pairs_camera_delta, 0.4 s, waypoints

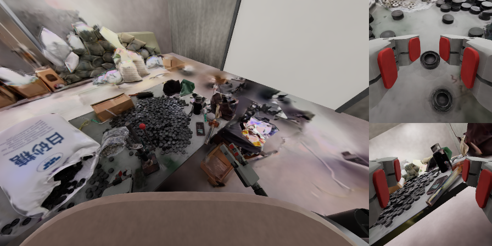R 317 169 767, -39 -75 53, 77 6 64, 106. L -432 340 739, -37 -16 91, 90 -31 31, 31. Base. Camera 823, -1 -66 -75

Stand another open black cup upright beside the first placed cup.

R: position x=+0 y=+0 z=+0 | L: position x=-2 y=+6 z=+15 grip=+1 | base forward=+0 left=+0 turn_left=+0.0
